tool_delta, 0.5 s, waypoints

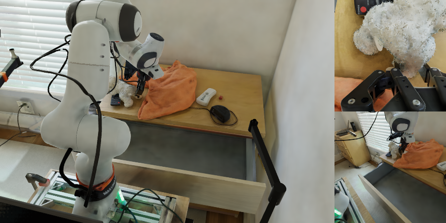R -147 877 1159, -31 95 7, -1 -8 100, 36. Camera 905, 0 65 76, 100 0 0

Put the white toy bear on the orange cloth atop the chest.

R504507501498500499464
